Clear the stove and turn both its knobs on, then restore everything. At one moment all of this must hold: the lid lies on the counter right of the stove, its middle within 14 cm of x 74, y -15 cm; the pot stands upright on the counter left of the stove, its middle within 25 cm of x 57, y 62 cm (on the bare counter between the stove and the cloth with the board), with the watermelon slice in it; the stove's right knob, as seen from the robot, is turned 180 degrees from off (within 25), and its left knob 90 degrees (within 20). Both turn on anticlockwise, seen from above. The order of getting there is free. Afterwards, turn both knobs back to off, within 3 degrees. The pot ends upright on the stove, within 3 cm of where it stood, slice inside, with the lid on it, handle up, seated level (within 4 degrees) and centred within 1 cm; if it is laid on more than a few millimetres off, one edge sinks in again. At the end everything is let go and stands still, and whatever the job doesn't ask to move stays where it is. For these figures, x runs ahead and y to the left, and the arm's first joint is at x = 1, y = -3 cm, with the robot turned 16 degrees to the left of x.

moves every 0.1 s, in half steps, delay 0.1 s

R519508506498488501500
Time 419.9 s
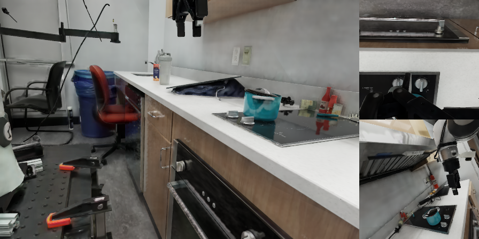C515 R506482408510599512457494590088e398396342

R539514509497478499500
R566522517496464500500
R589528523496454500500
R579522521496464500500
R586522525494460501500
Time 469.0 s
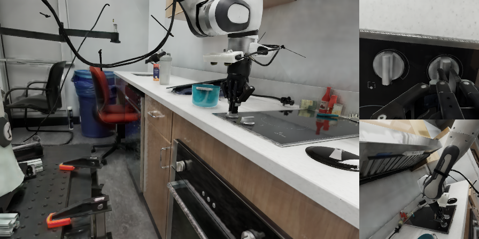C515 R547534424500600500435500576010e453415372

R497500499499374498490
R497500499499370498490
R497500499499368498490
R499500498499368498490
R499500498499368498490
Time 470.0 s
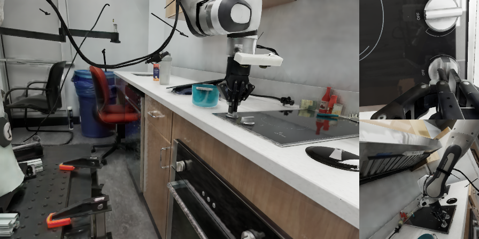C515 R546534425500600501405500467010e455415367

R501500497499490498490
R501500497497492499490
R501500497497494499520
R501500497499496498520
R501500497500498500519
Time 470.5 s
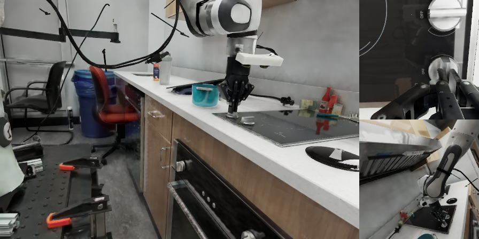C515 R546534425500600501407500464020e456415367

R501500497500498500510
hold
hold
hold
hold
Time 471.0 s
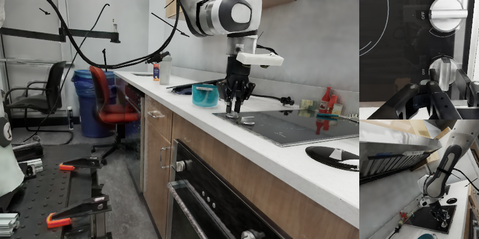C515 R546534425500600500407500463030e456415367

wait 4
R500490500500502500510
R500478500500502500510
R500468500500502500517
R498460501500502500509
R499452498498510501510
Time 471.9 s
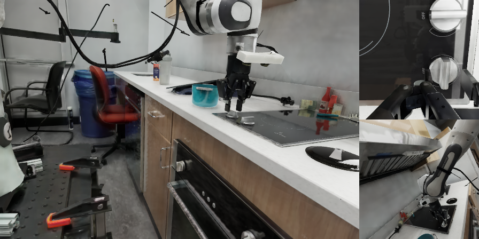C515 R547531425501600500407501463050e455414366

R499450498499520503500
R504458491501536502500
R508470485501548502500
R512482476501556502500
R514492470502558504500
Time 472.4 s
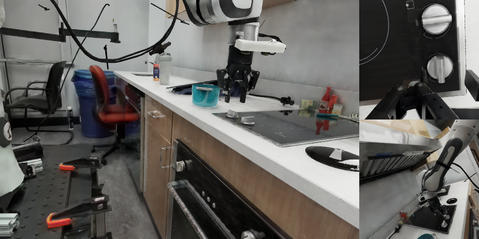C515 R547525422501600500402501479052e452412365

R515498469502560504500
R514500470502560504500
R514500470501560502500
R512500471501560502500
R512500471501560502500
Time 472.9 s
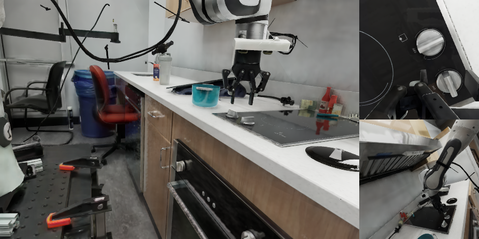C515 R551525414501600499401501517052e453412364

R510500472501560502500
R509502475503560501500
R507504476503560501500
R505508484503560501500
R504510491500560500500
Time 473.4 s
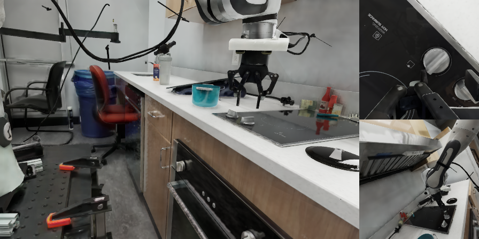C515 R553526408500600500411500546052e453412363

R504512498502560499500
R503514505502560499500
R502518508502558499495
R505520509501558497495
R508524511501560497495
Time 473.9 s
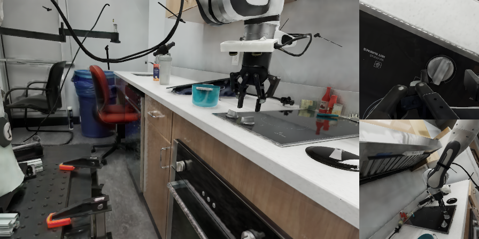C515 R553528406499600499432500573047e453412364

R509526513503560496500
R511528512503554496495
R511528512503548496500
R511528512503534496488
R511528512503522496490
